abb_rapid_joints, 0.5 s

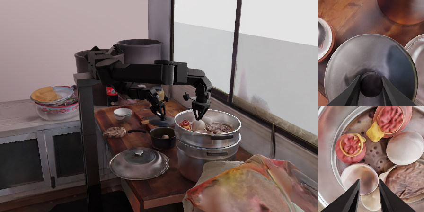R joints -106 62 118 -88 39 75 -51, 403 -448 333, -9 5 -100, 82 56 -4, 30. L joints 38 -17 -72 108 36 28 -70, 363 -51 198, 35 -41 -84, -76 -66 0, 34. Camera -326 -1710 923, 35 87 -34, 93 -37 0
T_ROB_R: MoveAbsJ [-105.9,62.1,117.6,-88.0,39.3,74.9,-51.1], vmax, fine, tool0;
T_ROB_R: g_MoveTo 29.9;
T_ROB_L: MoveAbsJ [37.5,-17.5,-72.4,108.1,35.7,27.7,-70.0], vmax, fine, tool0;
T_ROB_L: g_MoveTo 34.4;

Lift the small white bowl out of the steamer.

T_ROB_R: MoveAbsJ [-106.2,60.2,122.0,-84.7,53.5,68.1,-64.4], vmax, fine, tool0;
T_ROB_R: g_MoveTo 29.5;
T_ROB_L: MoveAbsJ [36.1,-14.3,-74.7,101.6,35.3,26.1,-65.8], vmax, fine, tool0;
T_ROB_L: g_MoveTo 29.9;
